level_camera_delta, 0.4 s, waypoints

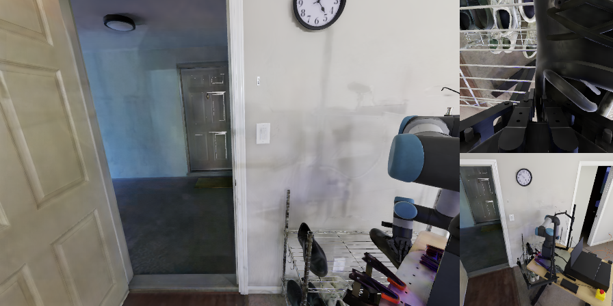R 827 790 745, -19 92 -35, 98 16 -12, 6. Camera 519, -1 27 96, 100 4 0

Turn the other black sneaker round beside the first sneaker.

R500486500500493500494
